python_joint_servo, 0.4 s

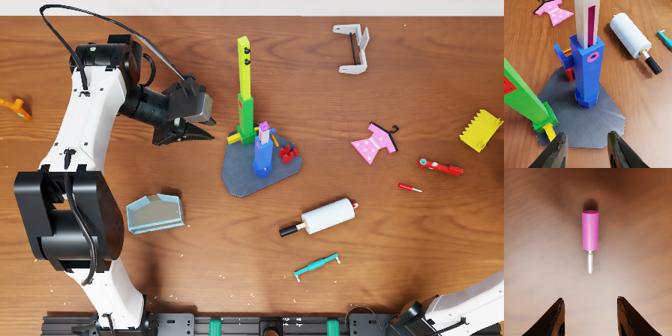R joints -45 115 84 -59 -1 -27, 258 -521 70, 1 0 -100, -34 -94 -1, 31. L joints 0 113 96 -81 53 99, 353 120 199, -7 -79 -61, -100 9 0, 25. Camera 29 36 909, 33 0 -94, 0 -100 0
right.servo_j([-0.781, 2.001, 1.468, -1.027, -0.010, -0.470])
right.gripper.move(0.031)
left.servo_j([-0.001, 1.973, 1.671, -1.415, 0.917, 1.723])
left.gripper.move(0.025)

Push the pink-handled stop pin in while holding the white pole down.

right.servo_j([-0.776, 2.012, 1.456, -1.004, -0.011, -0.476])
left.gripper.move(0.024)
